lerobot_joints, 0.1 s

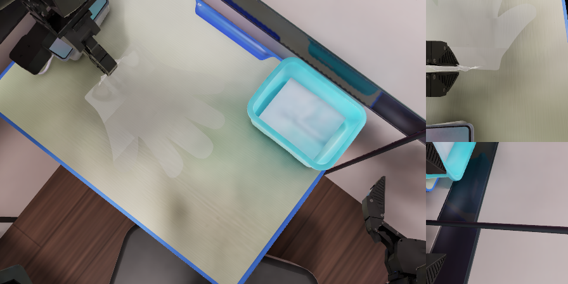R joints 50 -10 -6 -146 -9 16 3, 372 -241 157, 95 12 -27, 14 -99 3, 108. L joints 80 129 64 -72 -85 -72 19, 424 357 50, -10 -27 -96, 34 90 -28, 8. Camera 189 60 939, 17 5 -98, 30 -95 0
{"right_j1.pos": 50.2, "right_j2.pos": -9.6, "right_j3.pos": -6.3, "right_j4.pos": -146.4, "right_j5.pos": -8.9, "right_j6.pos": 16.0, "right_j7.pos": 3.0, "right_grip.pos": 100, "left_j1.pos": 80.1, "left_j2.pos": 128.9, "left_j3.pos": 63.7, "left_j4.pos": -71.7, "left_j5.pos": -85.0, "left_j6.pos": -72.2, "left_j7.pos": 19.1, "left_grip.pos": 8}

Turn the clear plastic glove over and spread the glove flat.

{"right_j1.pos": 50.2, "right_j2.pos": -9.6, "right_j3.pos": -6.3, "right_j4.pos": -146.4, "right_j5.pos": -8.9, "right_j6.pos": 16.0, "right_j7.pos": 3.0, "right_grip.pos": 100, "left_j1.pos": 81.1, "left_j2.pos": 129.2, "left_j3.pos": 63.8, "left_j4.pos": -71.6, "left_j5.pos": -83.9, "left_j6.pos": -71.4, "left_j7.pos": 16.1, "left_grip.pos": 0}
